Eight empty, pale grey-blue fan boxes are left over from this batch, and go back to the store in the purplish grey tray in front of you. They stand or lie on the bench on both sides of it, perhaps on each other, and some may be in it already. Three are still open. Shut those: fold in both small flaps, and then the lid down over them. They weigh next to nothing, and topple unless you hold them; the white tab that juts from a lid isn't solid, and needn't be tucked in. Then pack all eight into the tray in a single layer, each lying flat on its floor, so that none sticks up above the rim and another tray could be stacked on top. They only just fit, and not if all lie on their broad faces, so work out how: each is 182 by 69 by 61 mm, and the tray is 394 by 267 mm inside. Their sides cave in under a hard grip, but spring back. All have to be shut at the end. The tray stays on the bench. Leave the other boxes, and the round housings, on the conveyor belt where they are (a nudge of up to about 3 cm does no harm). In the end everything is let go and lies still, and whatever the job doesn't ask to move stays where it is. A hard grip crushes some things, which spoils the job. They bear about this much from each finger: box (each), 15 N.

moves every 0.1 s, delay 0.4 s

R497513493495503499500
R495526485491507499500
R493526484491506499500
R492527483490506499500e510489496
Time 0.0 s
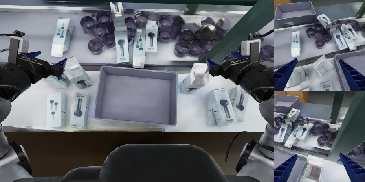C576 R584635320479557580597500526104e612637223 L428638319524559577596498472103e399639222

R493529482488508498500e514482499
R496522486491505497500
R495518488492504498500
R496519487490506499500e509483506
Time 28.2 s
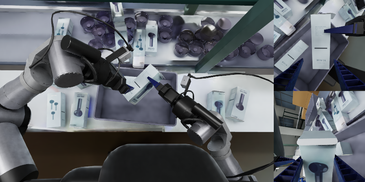C576 R522665305444534575544590492068e597652198 L499652298557582510556471422075e410615260

R495498500502502502500
R497500500
hold
hold
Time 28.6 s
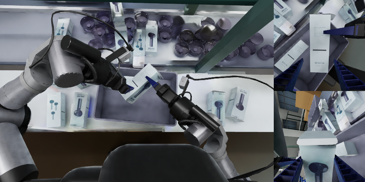C576 R519664305444530577540591493068e594654196 L499652298557582510556471422075e409615260

hold
L508510502
L515520504500501501500
L519526501499502501495
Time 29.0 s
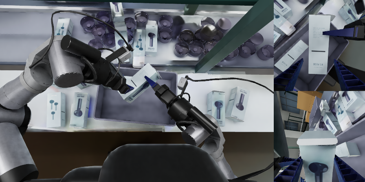C576 R518663305445529578539592494068e591655195 L499652298557582510556471422075e410615260

L518524503500501501495
L511514501500501500494
L504504498499500500494
L500501499499500500494
L500501499500501500494
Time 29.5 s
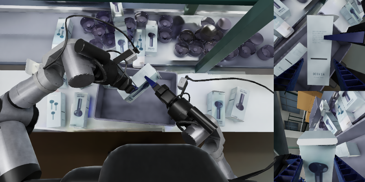C576 R518663305445529578539592494068e591655195 L505660300556582511555473421073e414618261

L501500499500500500494
L501500498500500500494
L500500499500500500494
L500500499500500500495
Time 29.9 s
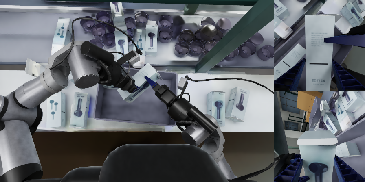C576 R518663305445529578539592494068e591655195 L506662300556582510555472421064e415620262

L500501499500500500495
L500500499500500500507
R500500500500500500518 L500500500
R500500500500500500518
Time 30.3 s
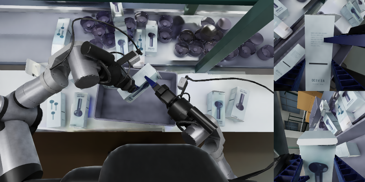C576 R518663305445528579539592494068e591655195 L506662300556582510555472421061e415620262

R500500500500500500511
hold
hold
hold
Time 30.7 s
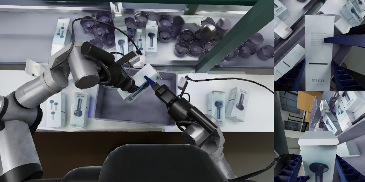C576 R518663305445529578539592494079e591655195 L506662300556582510555472421061e415620262

hold
R509495488
R517491476
R520491475
R525499488495498494500 L493505493502507503500
R533506499490496489500 L485511487503513507500
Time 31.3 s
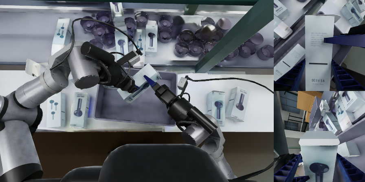C576 R519663304445529578539592494086e592654194 L506662300556582510555472421061e415620262

R525502505495497491500 L487509490502509505500
R524504504495498491500 L488508490503509504500
R530511502491497489500 L485510487504512506500
R526506504494497491500 L488509489502509505500
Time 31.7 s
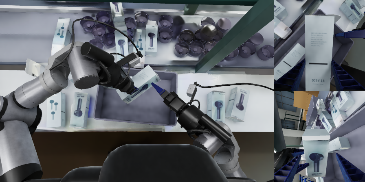C576 R528663296445536575543590489086e602646189 L505664298554584508550475417061e415619261

R526507504494497492500 L488508489502509505500
R532512502492496490500e517478516 L485511487503512506500
R528510504494498491500e512484513 L488509489502510505500
R527510503494498491500 L487509489502510505500
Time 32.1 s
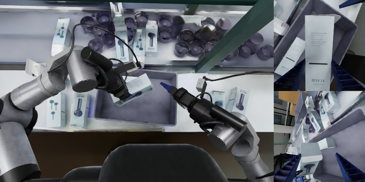C576 R538665297447551568555581482086e613637197 L499668293549587504538483409061e412618260

R531513501492496490500 L485510488504512506500
R529511503494497491500 L487509489503510505500
R529511502494497491500 L488509489503510505500
R532514499492496490500 L485510488503511506500
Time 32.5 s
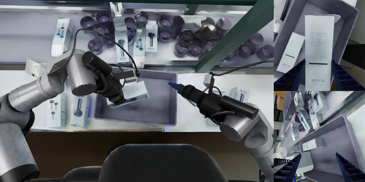C576 R548669297450562560564573477086e619630202 L494671289543590501527488405061e411618259

R530514500493497491500 L486509489503510506500
R529514499493497491500 L487509490503510505500e497503496
R531516498492496491500 L486510488503511505500e496504495
R531515499493496491500e500496513 L487509489503510505500
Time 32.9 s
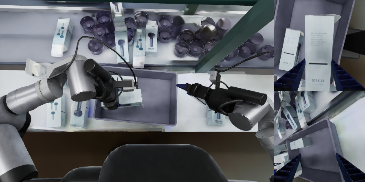C576 R561675297457576549576560474086e624622208 L488675284535594499510495401061e409617258

R531515498493496491500 L493505494501506503500
R531515498492496491500 L498501498
R532515497492497491500
R533514497493496491500
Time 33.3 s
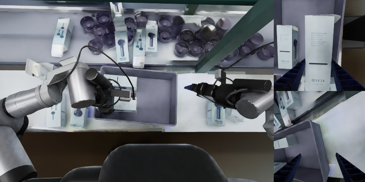C576 R574681296465586538585546473086e625617214 L483679280528596498494500400061e407618256

R534514496493495491500
R534514496493496491500
R535513496493496491500
R535511496492496491500
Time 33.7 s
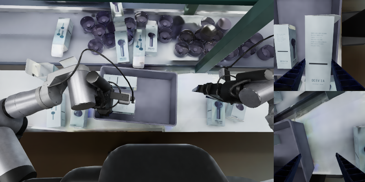C576 R586688295475593526591532475086e625616219 L482680279526597497491500400061e407618256

R532510496493497492500
R520506498496498496500
R517504497496498496500
R517504497496498496500
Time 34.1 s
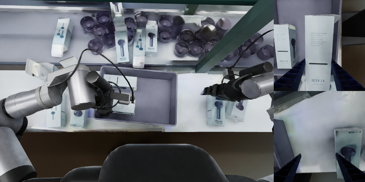C576 R601694292486598514596517479086e624615224 L482680279526597497491500400061e407618256

R516503498497498496500
R514502498497498497500
R511502498498499497500
R509502499498500498500
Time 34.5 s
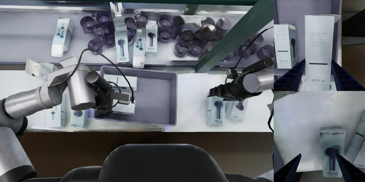C576 R610696291493600506598508482086e623615228 L481680279526597497491500400061e407618256

R507501499498499498500
R506501499
R505501499499499499500 Le499495501
R506501499499499499500 Le499495501
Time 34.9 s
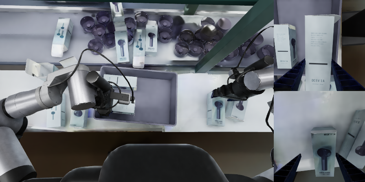C576 R615697290497600503599503484086e622615230 L481680279526597497491500400061e407618256

R506501499499499498500
R504501499
hold
hold
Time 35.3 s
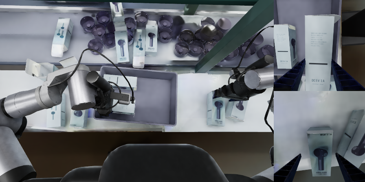C576 R617697290499600501599501486086e622615231 L481680279526597497491500400061e407617256

hold
hold
hold
R500513500 L500515500
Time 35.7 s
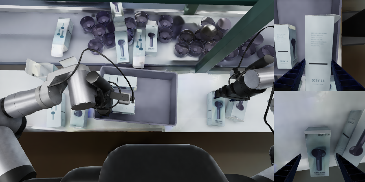C576 R619698290500600500599500486086e622615231 L481680279526597497491500400061e406617256

R500526500 L500530500
R499531499499500501495 L500537497500499500500
R501531498499500500495 L501536498
R501518500500500500494 L501536497
R500505500500500500494 L500536498499500499500
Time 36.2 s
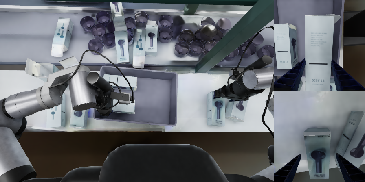C576 R619701290500600501599500487086e621616231 L481684279526597498491501400061e406618255

R500499501500501500494 L500526498
R500499501500501500494 L500516498
R500500500500500500494 L501507499500500500514
R499500500500500500494 L500503499
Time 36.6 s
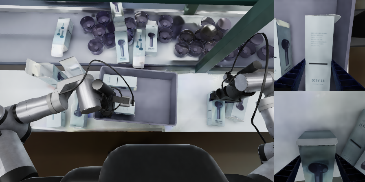C576 R619711290500600499599500487079e619621233 L482698279526596499492501400061e407625252

R499500500500500500494 L501500500500500500496
R500500500500500500494 L501499500500500500494
R500500500500500500495
R500500500500500500495
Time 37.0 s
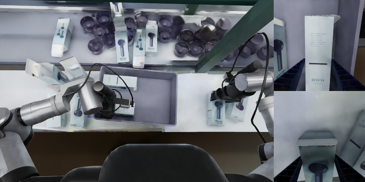C576 R619711290500600500599500487070e619621233 L481704279527596498493500400070e408628251

R500486500500500500507 L501493499
R500472500 L501487499
R491458507506502505500 L500469501
R479453512511503511500 L500455501
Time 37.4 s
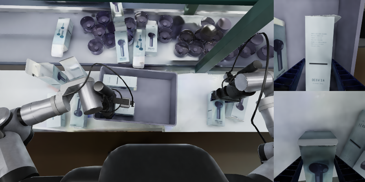C576 R619711290500600500599500487068e619621232 L481704279527596499493500400067e408627251

R472456513512504512500 L506457509500494496509e499491505
R466461512512505513500 L511467513498487493509e501498502
R466471510510504512500 L511475512497486494505
R471479508508504509500e502504488 L510479511497489495500
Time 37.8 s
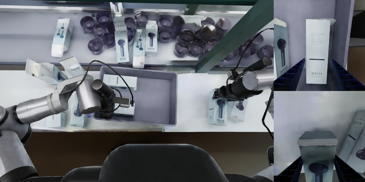C576 R615698291494600504599507485068e622616229 L481695278526596497493499400067e407625252

R470481507507504509500e501507489 L509480510497490495500
R468483508507504509500 L508480511498490495500
R467485508507504509500 L509480511498490495500
R466487507507504509500 L509480510497490495500
